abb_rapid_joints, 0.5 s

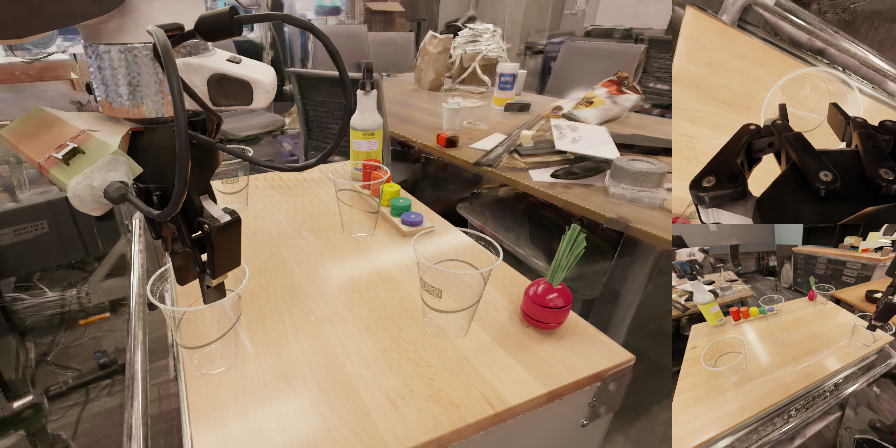R joints 0 -19 -1 -161 1 142 -2, 364 -5 105, 1 0 -100, -1 100 0, 44. Camera 207 -332 343, 65 61 -46, 68 -73 -2
MoveAbsJ [-0.4,-19.0,-0.6,-161.1,1.3,142.3,-1.7], vmax, fine, tool0;
g_MoveTo 44.5;

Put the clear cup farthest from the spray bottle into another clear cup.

MoveAbsJ [-0.3,-17.2,-0.5,-161.4,1.4,144.3,-1.6], vmax, fine, tool0;
g_MoveTo 54.7;
